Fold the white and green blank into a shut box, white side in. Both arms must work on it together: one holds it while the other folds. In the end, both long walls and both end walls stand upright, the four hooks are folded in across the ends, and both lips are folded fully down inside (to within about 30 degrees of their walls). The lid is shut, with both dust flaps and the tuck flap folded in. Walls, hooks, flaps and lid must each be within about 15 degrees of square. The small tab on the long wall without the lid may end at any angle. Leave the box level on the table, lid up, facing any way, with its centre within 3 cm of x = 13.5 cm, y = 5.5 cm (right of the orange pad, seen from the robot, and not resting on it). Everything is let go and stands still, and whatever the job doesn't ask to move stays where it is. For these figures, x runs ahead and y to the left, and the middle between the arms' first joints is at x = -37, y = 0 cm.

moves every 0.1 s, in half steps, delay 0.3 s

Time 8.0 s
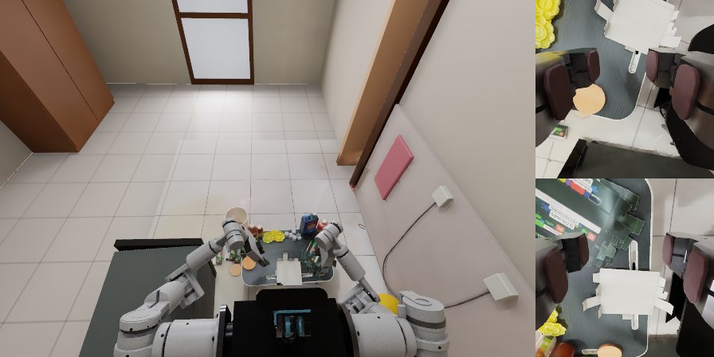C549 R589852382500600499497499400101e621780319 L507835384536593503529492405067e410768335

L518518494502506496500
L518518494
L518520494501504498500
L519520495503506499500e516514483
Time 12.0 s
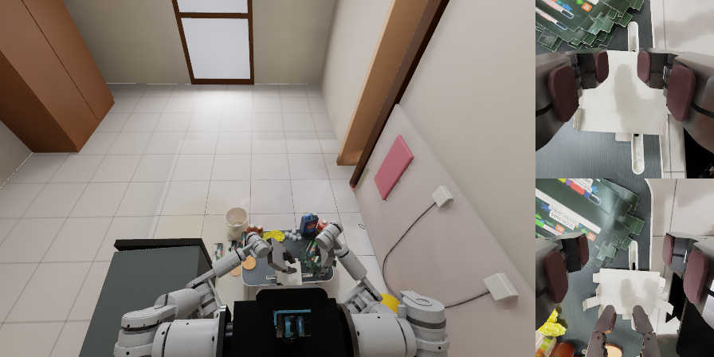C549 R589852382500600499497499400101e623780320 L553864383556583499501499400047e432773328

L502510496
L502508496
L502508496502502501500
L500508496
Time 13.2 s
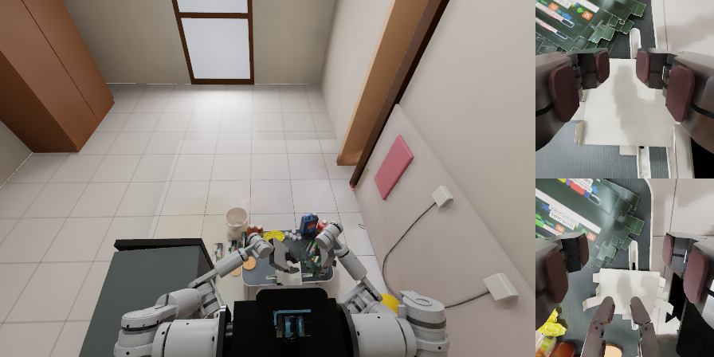C549 R589852382500600499497499400101e623780320 L556866384557582499499500400046e434772328

L497508497
L498508495
L499506497
L497504497
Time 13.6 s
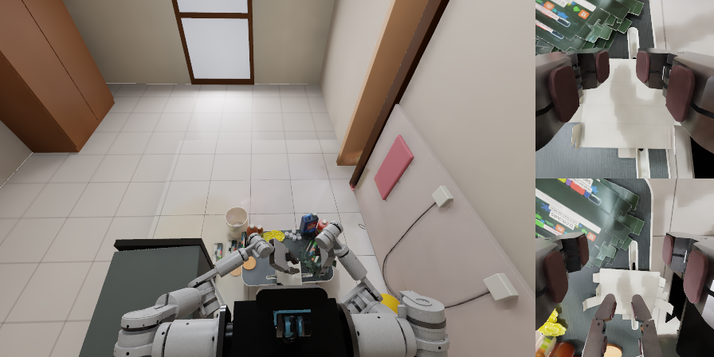C549 R589852382500600499497499400101e623780320 L557867383558582498498499400046e434772329

L495504496
L495504496
L495504496
L495504496
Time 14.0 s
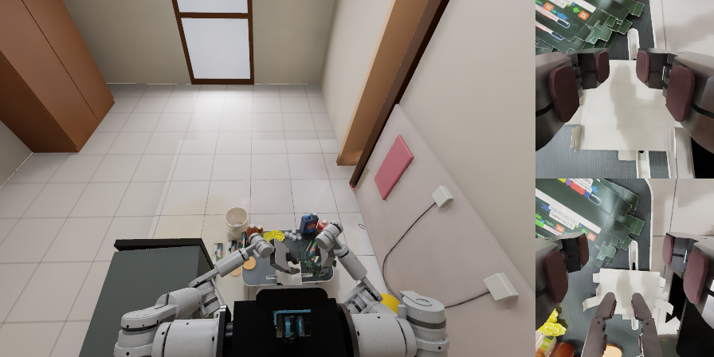C549 R589852382500600499497499400101e623780320 L557867383558582498498499400045e435772329

L496504498
hold
hold
hold
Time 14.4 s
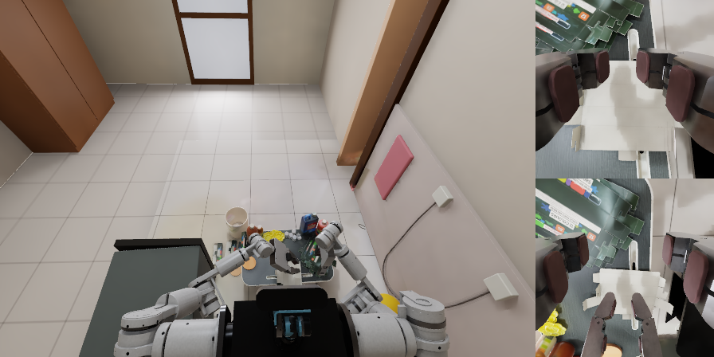C549 R589852382500600499497499400101e623780320 L557867383558582498497499400044e435772329

hold
hold
hold
hold
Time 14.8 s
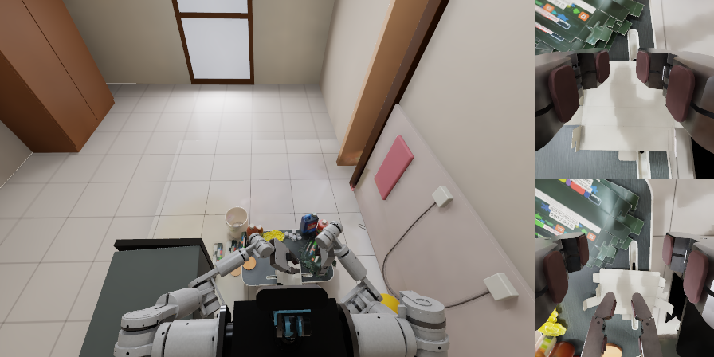C549 R589852382500600499497499400101e623780320 L557867383558582498497499400044e435772329

hold
hold
hold
hold
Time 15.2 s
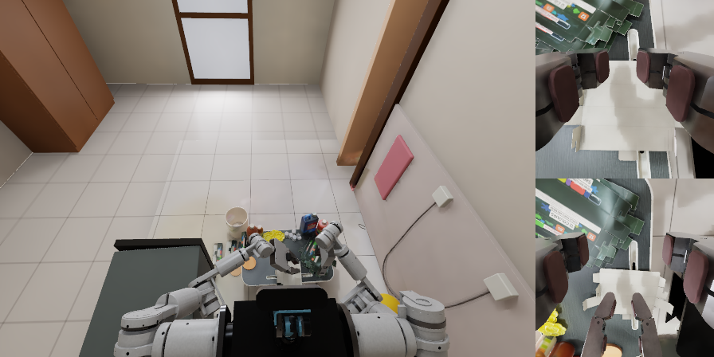C549 R589852382500600499497499400101e623780320 L557867383558582498497499400044e435772329

hold
hold
hold
hold
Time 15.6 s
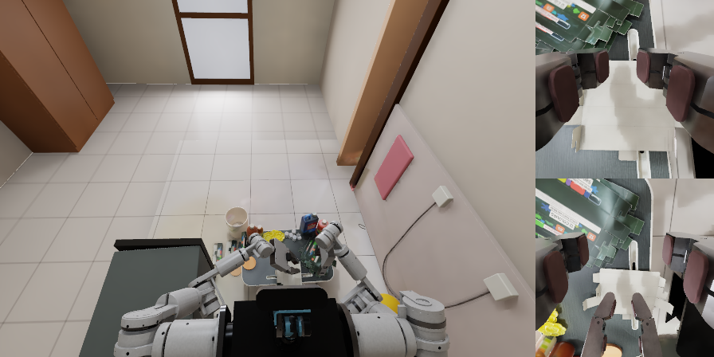C549 R589852382500600499497499400101e623780320 L557867383558582498497499400044e435772329

hold
hold
hold
hold
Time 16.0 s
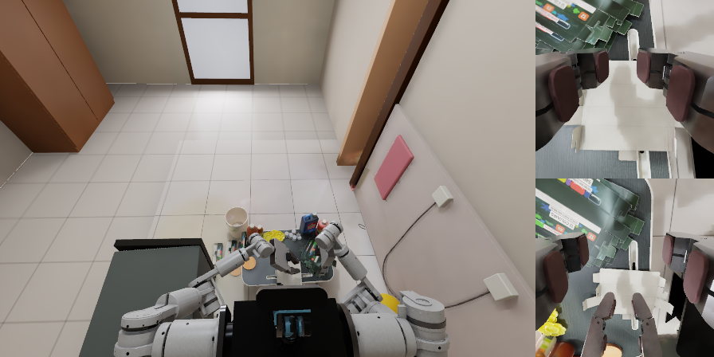C549 R589852382500600499497499400101e623780320 L557867383558582498497499400044e435772329

hold
hold
hold
hold
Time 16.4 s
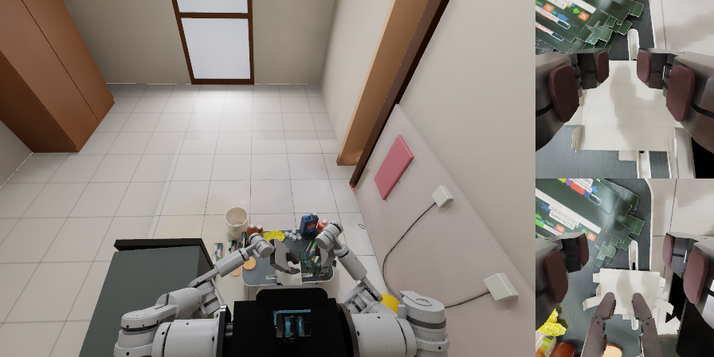C549 R589852382500600499497499400101e623780320 L557867383558582498497499400043e435772329

hold
hold
hold
hold
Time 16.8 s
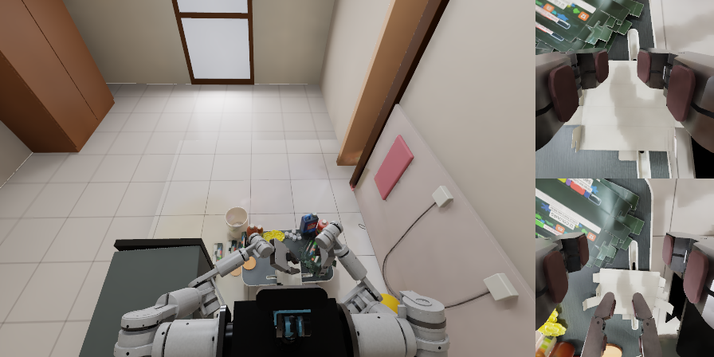C549 R589852382500600499497499400101e623780320 L557867383558582498497499400043e435772329

hold
hold
hold
hold
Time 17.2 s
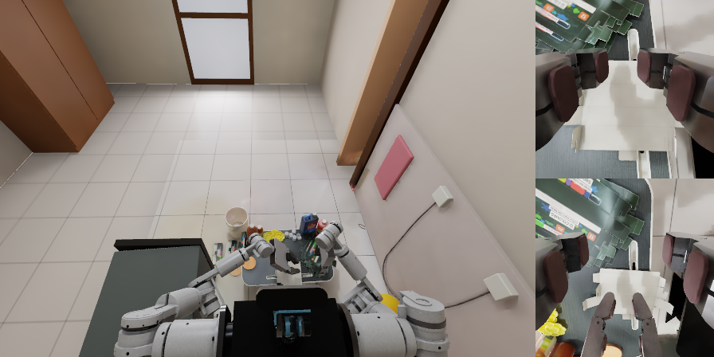C549 R589852382500600499497499400101e623780320 L557867383558582498497499400045e435772329

hold
hold
hold
hold
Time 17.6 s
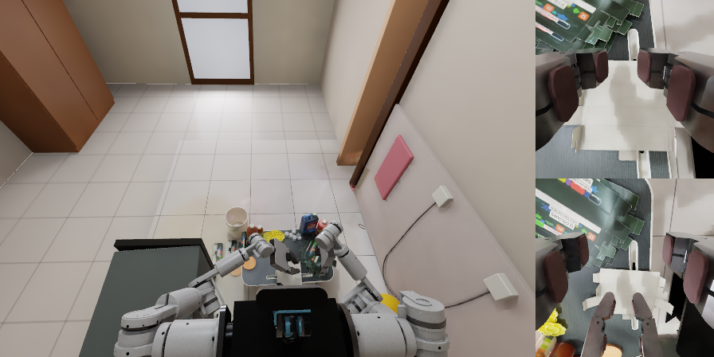C549 R589852382500600499497499400101e623780320 L557867383558582498497499400044e435772329

hold
hold
hold
hold
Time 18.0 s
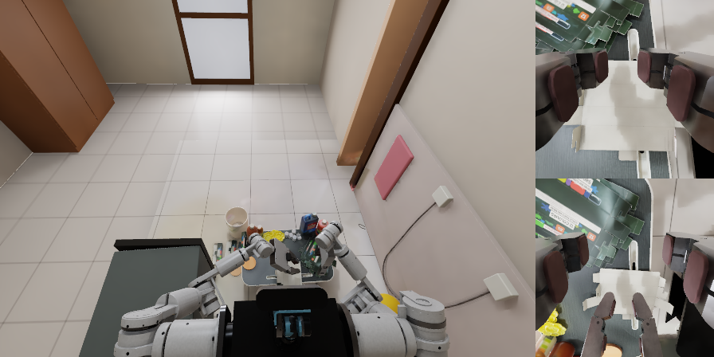C549 R589852382500600499497499400101e623780320 L557867383558582498497499400044e435772329

hold
hold
hold
hold
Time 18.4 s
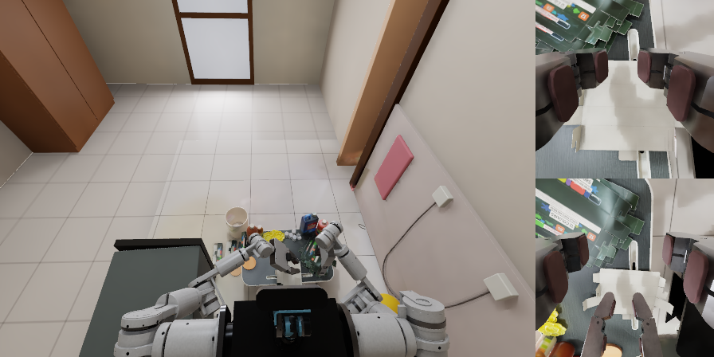C549 R589852382500600499497499400101e623780320 L557867383558582498497499400046e435772329

hold
hold
hold
hold
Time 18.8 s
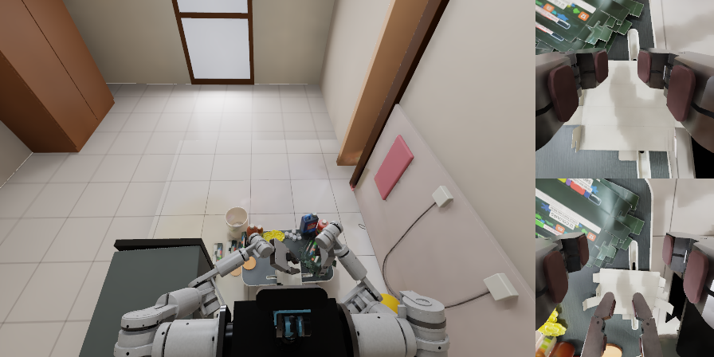C549 R589852382500600499497499400101e623780320 L557867383558582498497499400046e435772329

hold
hold
hold
hold
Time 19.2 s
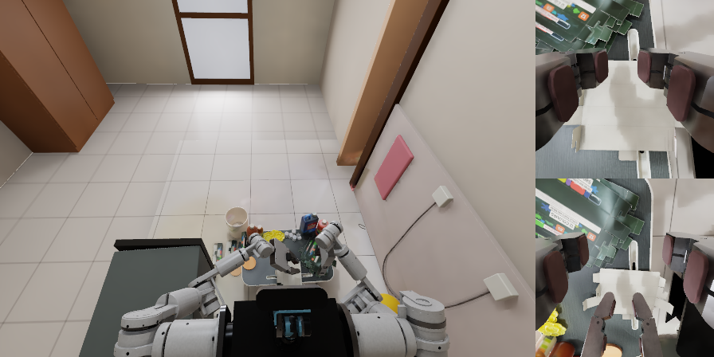C549 R589852382500600499497499400101e623780320 L557867383558582498497499400047e435772329

hold
hold
hold
hold
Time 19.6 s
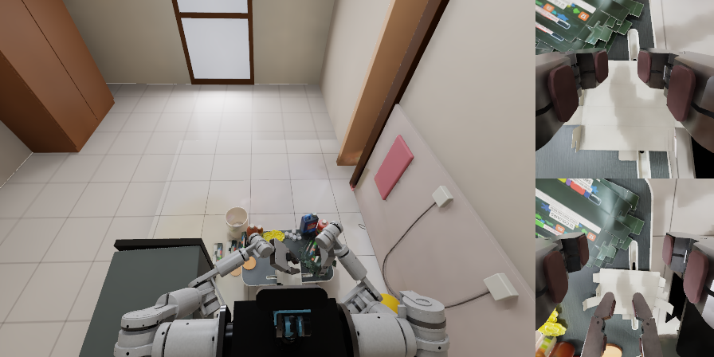C549 R589852382500600499497499400101e623780320 L557867383558582498497499400046e435772329

hold
hold
hold
hold
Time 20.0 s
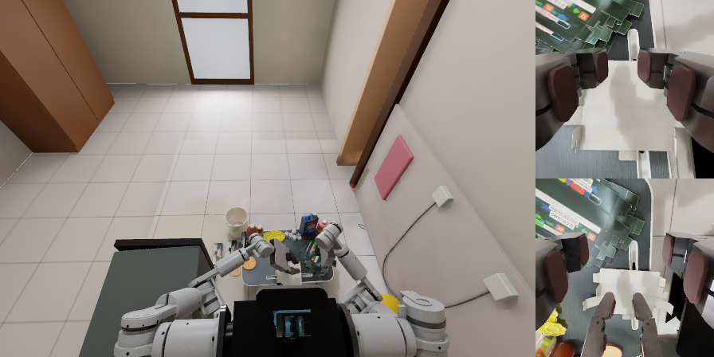C549 R589852382500600499497499400101e623780320 L557867383558582498497499400046e435772329

hold
hold
hold
hold
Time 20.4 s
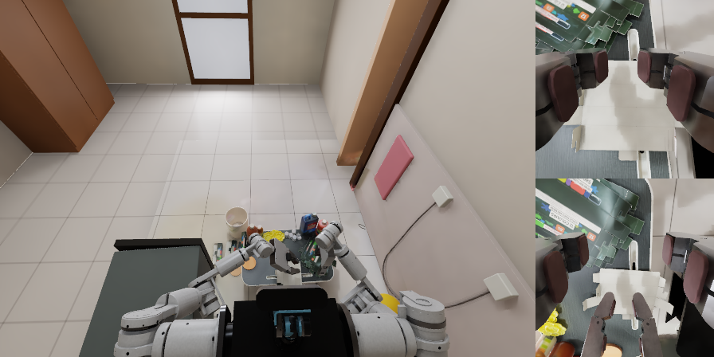C549 R589852382500600499497499400101e623780320 L557867383558582498497499400047e435772329

hold
hold
hold
hold
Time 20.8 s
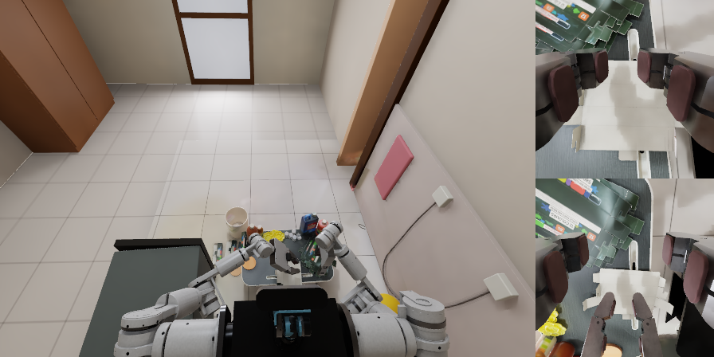C549 R589852382500600499497499400101e623780320 L557867383558582498497499400047e435772329

hold
hold
hold
hold
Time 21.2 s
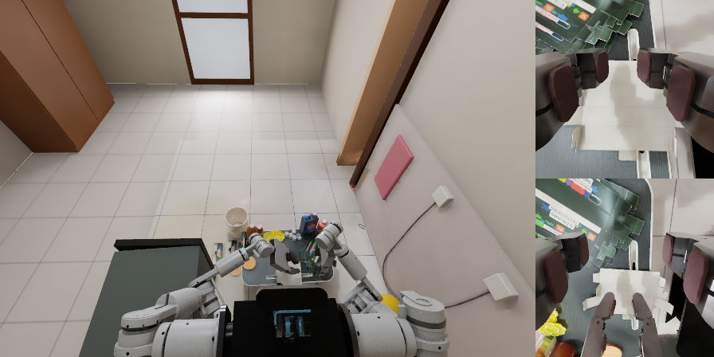C549 R589852382500600499497499400101e623780320 L557867383558582498497499400047e435772329

hold
hold
hold
hold
